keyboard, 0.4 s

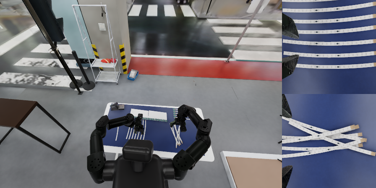R 357 1248 579, 0 100 0, -100 0 -4, 95. L -42 1263 519, 0 100 -1, 99 0 -16, 37. Camera 1308, -1 76 65, 100 2 0

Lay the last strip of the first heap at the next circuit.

R> x1 L> a101 r4 s7 q2 z3
